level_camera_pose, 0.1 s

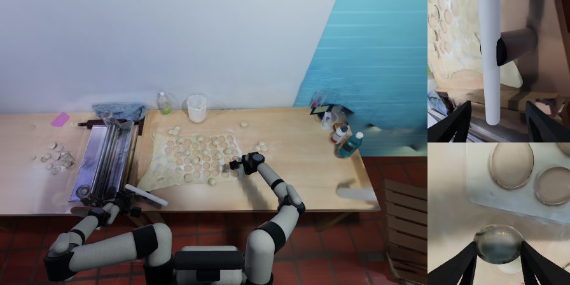R 190 1225 617, 0 100 -1, -18 1 98, 43. L -409 1136 421, 27 74 61, -31 67 -68, 54. Camera 1270, 0 84 55, 100 0 0
R547806404500600499482501598043 L398784355527574561469567432054

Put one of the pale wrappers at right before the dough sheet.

R542806399500600499477501597040 L398784355527574561469567432055
